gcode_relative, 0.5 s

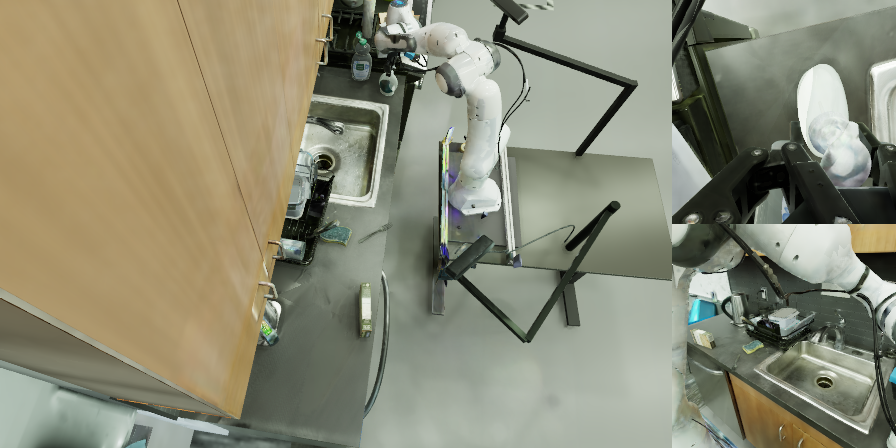R 328 -513 252, -1 2 -100, 34 94 1, 41. Camera 508 1063 1856, 1 -45 -89, -100 -4 1

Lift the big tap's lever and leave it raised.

G91 G1 X0.2 Y-0.5 Z-0.2 A0.2 B-0.3 C0.1 S80.0
